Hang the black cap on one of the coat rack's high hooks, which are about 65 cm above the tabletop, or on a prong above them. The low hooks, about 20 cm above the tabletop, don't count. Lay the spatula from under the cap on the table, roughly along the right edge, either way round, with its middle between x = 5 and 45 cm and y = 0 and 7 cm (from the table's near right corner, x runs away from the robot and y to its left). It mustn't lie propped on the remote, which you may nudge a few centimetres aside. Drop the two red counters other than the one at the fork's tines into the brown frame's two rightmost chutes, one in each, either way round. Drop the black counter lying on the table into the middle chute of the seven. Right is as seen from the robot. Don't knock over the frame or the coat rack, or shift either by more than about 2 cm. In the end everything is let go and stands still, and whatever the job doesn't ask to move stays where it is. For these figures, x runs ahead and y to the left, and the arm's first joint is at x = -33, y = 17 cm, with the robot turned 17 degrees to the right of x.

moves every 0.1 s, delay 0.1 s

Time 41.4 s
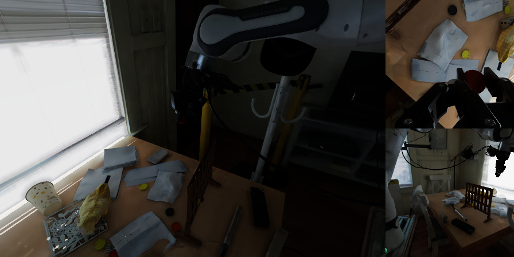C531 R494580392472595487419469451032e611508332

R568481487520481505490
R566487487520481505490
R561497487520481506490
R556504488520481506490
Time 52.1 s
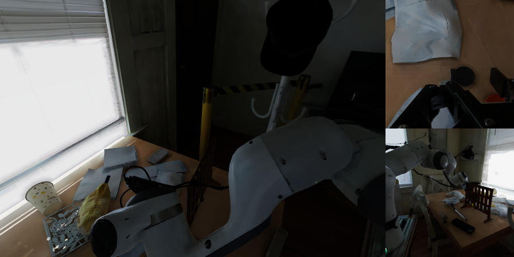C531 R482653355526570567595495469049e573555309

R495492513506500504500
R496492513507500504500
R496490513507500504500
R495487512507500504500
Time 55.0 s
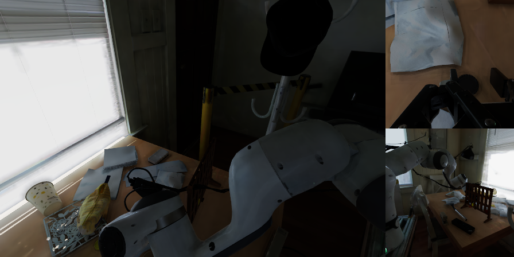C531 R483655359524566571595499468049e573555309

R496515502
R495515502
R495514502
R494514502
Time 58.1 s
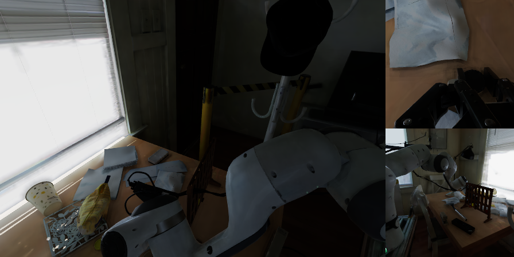C531 R482659360523566571595500469032e573558309

R501490498
R496467493498501501490
R490444489497502502490
R488422483496506506490
R493429485496506504490
R497424482495509506490
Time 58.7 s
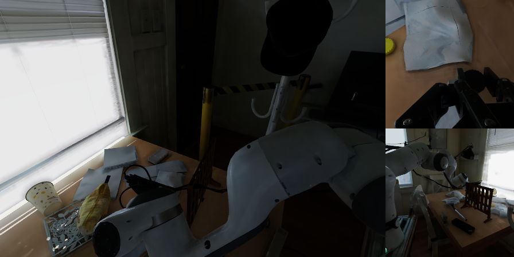C531 R477647358521569569594506466032e573554309

R500422481494512507490
R500417479493514510490
R500412478493516512490
R501411477492517513490
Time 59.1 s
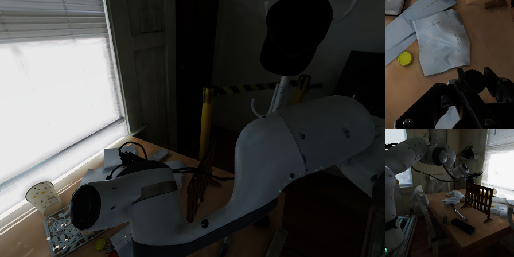C531 R473628353520576562589513456032e576546309

R506417479492518514490
R511423481492518514490
R519434486492519514490
R526441490491519515490
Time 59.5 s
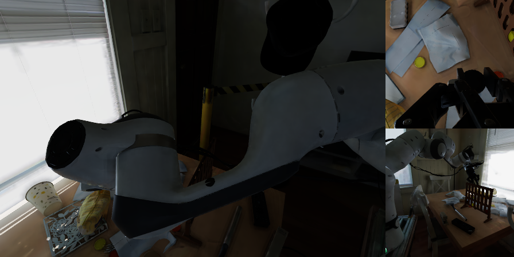C531 R471607349516583553577522441032e580536310

R537451495491520515490
R544457498491520516490
R551464501491520517490
R556469503491520517490
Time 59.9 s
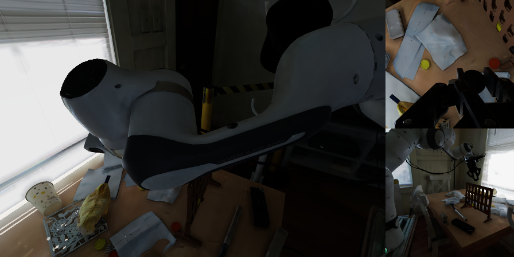C531 R476595350511590542560528425031e589523313

R559473505491520517490
R560475506491520518490
R559477508491520518490
R557478509491520518490
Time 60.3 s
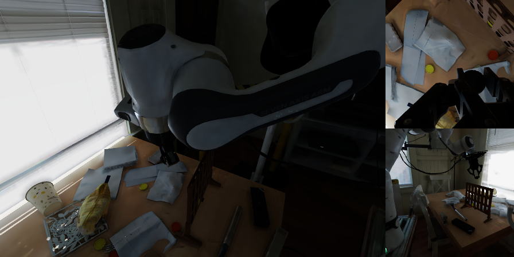C531 R486589354500595532538530412031e603508316

R554479511490520518490
R550479513491520518490
R547481515491520519490
R545482515491520519490
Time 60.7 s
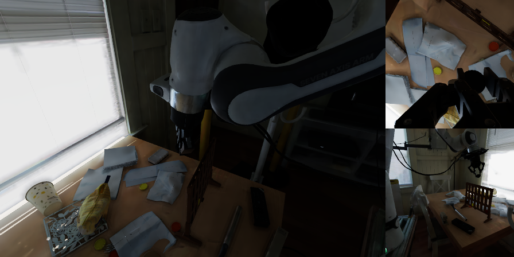C531 R495585360488596524515526405031e617499316

R543487511491520519490
R542490508491520519490
R540498502490520519490
R539504498490520519490
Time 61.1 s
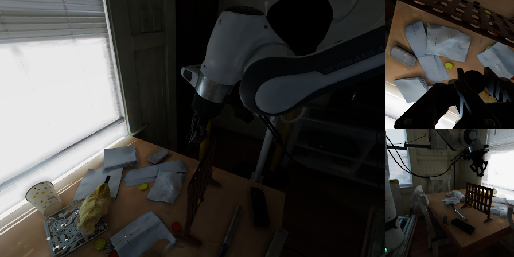C531 R502583366473594519491518402031e628494314

R538510494490520519490
R537513492491520518490
R531509491493515513490
R525509491495510508490
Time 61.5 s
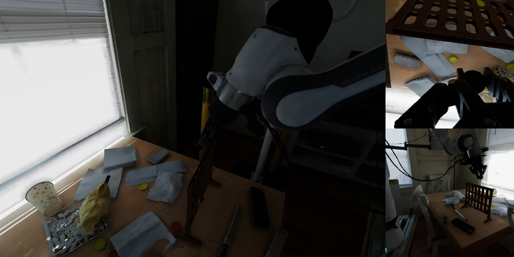C531 R508589366460590518471506404031e635492312

R518507493497506506490
R513507495498505504490
R511506496498504503490
R509505497498503503490
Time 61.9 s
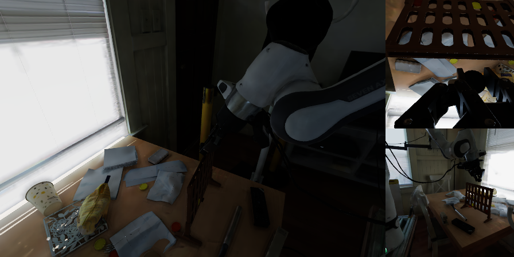C531 R510593365457589518466503406031e636492311

R507505498499503503490
R506506498499503503490
R506507498499502502490
R506506499
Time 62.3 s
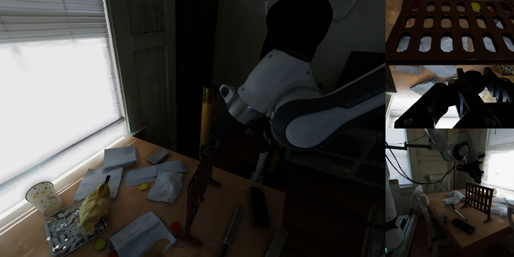C531 R510595365455588518465501406031e635492312

R506502499
R506499499
R506497498
R506496498
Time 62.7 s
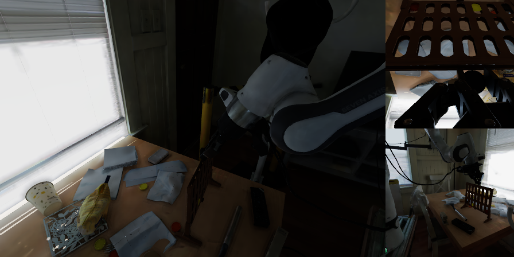C531 R510597365455588518464501407031e635492312

R506496498
R506496498
R506496497
R505496497
R504496497
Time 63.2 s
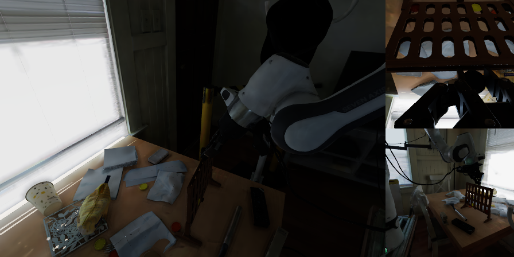C531 R511596365455587518463500407031e635492312

R502498497
R501499498
hold
hold
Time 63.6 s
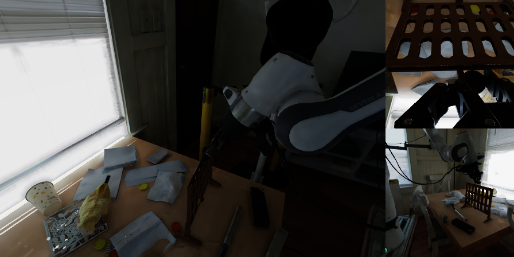C531 R512595364455587518464500407031e637492311

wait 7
R498504500
R498507499
R498508499
R498508499
R498507500
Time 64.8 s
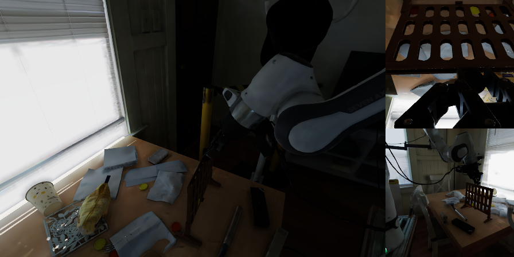C531 R512597364455588517464500407031e636492311

R497506501
R496505501
R495505502
R494506502
R494506502
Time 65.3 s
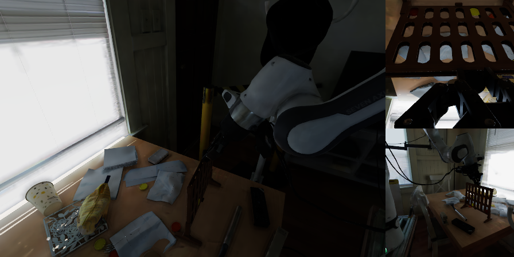C531 R512598364455588517464500407031e636492312

R495506502
R495506502
R495506502
R496506501
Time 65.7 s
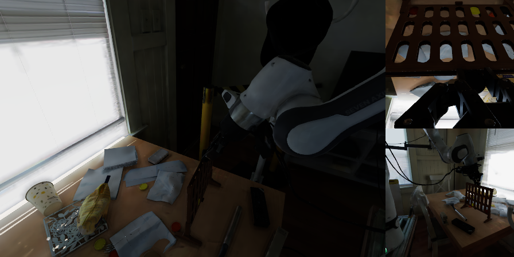C531 R511598364455587518464500407031e635492312

R497505501
R497502501
hold
hold
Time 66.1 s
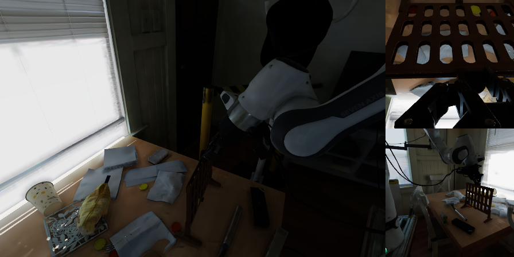C531 R510599365454587518464500407031e634492312

R501502499
R501502499
R501502499
R501502499
R501502499
R501502499
R501501499
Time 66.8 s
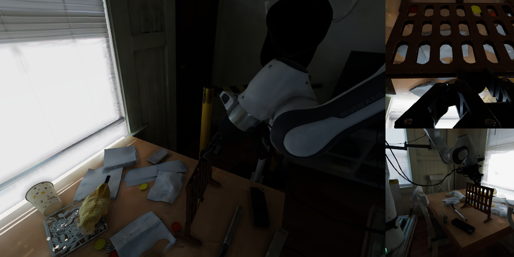C531 R510599365455587518464501407031e634492313

hold
R501501499499501500517
R501501499499501500517
R501501500499501500517
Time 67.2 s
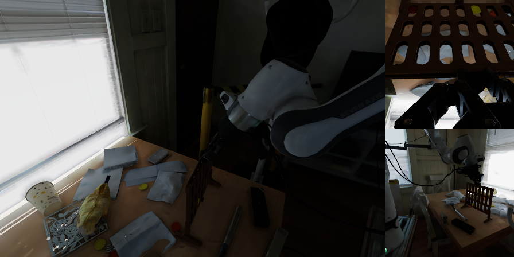C531 R510599365455587518464500407038e634492313

R501500500500500500510
R512483495500499499500
R522469490501497498500
R518462487503492492500
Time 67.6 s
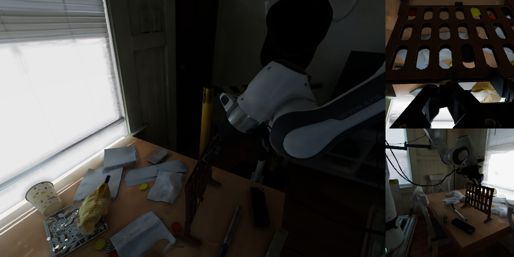C531 R511600364456588517464500407048e635492312

R511456486506487488500
R501456487508482485500
R492458490508480484500
R483466492508480484500
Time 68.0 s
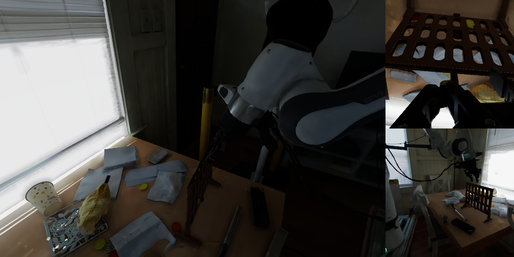C531 R514591358467593516477509403048e638491310

R476472493508479483500
R467482492508479483500
R459489492507479482500
R452497492507479483500
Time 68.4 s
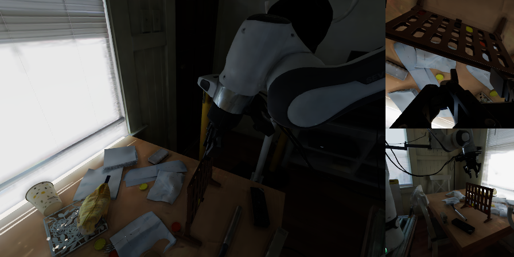C531 R508586355482597518498518402048e631493311

R447501493507480483500
R454501497505484487500
R454503496505484487500
R455505496505484487500
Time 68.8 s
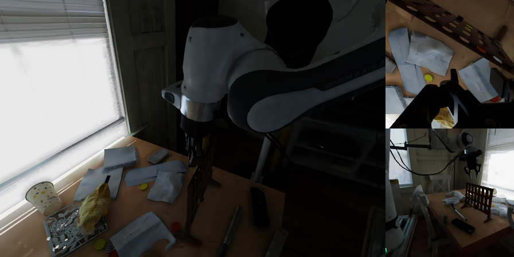C531 R497591351494597521517522404048e616500315

R462501497504486489500
R462505493505485488500
R462510491506483486500
R465516488507480484500
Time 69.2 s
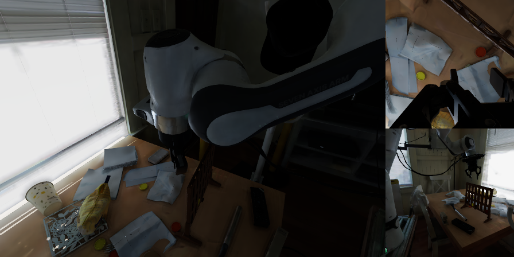C531 R488596349504596526533523408048e602509317

R467522486507479482500
R472527486507479482500
R477529487506479482500
R481531489506479482500
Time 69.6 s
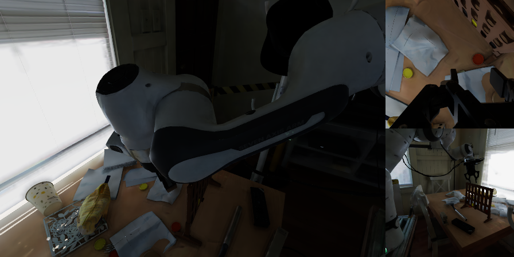C531 R482608344517592534554521418048e589522315

R485530491507479482500
R488531494507480482500
R491531496507480482500
R492517499505485488500
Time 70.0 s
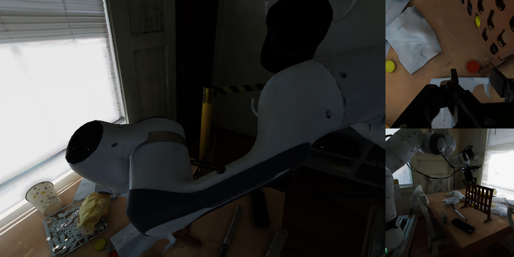C531 R481622341527586544572513431048e580535311

R493517501505485488500
R496518503505484487500
R496510504505486489500
R497516503505486488500
